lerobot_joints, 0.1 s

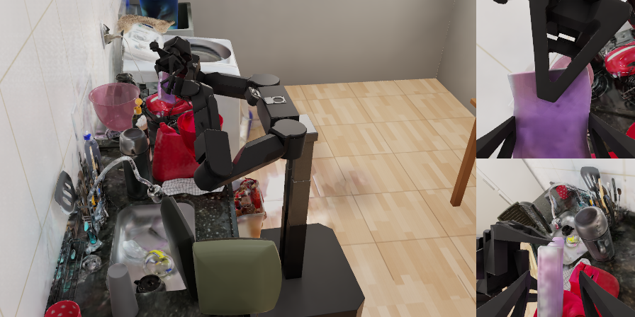R joints -91 30 38 -104 -113 -38 69, 528 -36 507, 25 89 -38, 74 -43 -52, 52. L joints 96 -34 -58 117 67 7 -56, 521 -1 487, 64 -74 -20, -69 -44 -57, 71. Torso joints 100. Base. Camera 548 1698 1317, -14 -81 -56, -99 17 0
{"right_j1.pos": -90.7, "right_j2.pos": 29.6, "right_j3.pos": 37.6, "right_j4.pos": -103.7, "right_j5.pos": -113.3, "right_j6.pos": -37.6, "right_j7.pos": 68.7, "right_grip.pos": 52, "left_j1.pos": 96.2, "left_j2.pos": -34.0, "left_j3.pos": -57.9, "left_j4.pos": 117.3, "left_j5.pos": 66.9, "left_j6.pos": 6.8, "left_j7.pos": -56.1, "left_grip.pos": 71, "t1.pos": 100.0, "forward.pos": 0.0, "left.pos": 0.0, "turn_left.pos": 0.0}

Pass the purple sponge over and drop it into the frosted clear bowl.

{"right_j1.pos": -90.6, "right_j2.pos": 29.5, "right_j3.pos": 37.6, "right_j4.pos": -103.8, "right_j5.pos": -113.3, "right_j6.pos": -37.6, "right_j7.pos": 68.7, "right_grip.pos": 12, "left_j1.pos": 96.2, "left_j2.pos": -34.0, "left_j3.pos": -57.9, "left_j4.pos": 117.3, "left_j5.pos": 66.9, "left_j6.pos": 6.8, "left_j7.pos": -56.1, "left_grip.pos": 54, "t1.pos": 100.0, "forward.pos": 0.0, "left.pos": 0.0, "turn_left.pos": 0.0}
